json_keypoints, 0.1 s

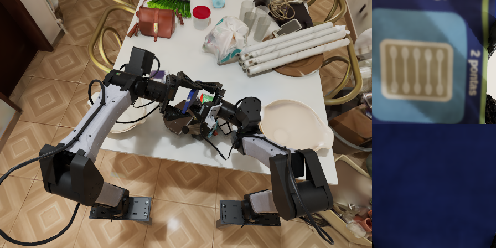R 326 -11 265, 43 90 10, 47 -32 82, 78. L 277 -8 297, -3 -94 -34, 48 -32 82, 94. Camera -91 6 858, 46 0 -89, 4 -100 1
{"right": {"points": [274.6, -118.9, 252.9, 302.8, 4.4, 224.3, 349.2, -26.7, 305.3]}, "left": {"points": [281.5, 104.6, 337.8, 304.5, -26.2, 343.6, 250.1, 9.9, 250.1]}}

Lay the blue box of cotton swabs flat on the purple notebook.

{"right": {"points": [274.4, -118.9, 252.9, 303.7, 3.8, 225.8, 348.2, -26.1, 303.9]}, "left": {"points": [283.3, 103.7, 337.8, 309.8, -26.4, 339.9, 255.9, 11.0, 246.7]}}
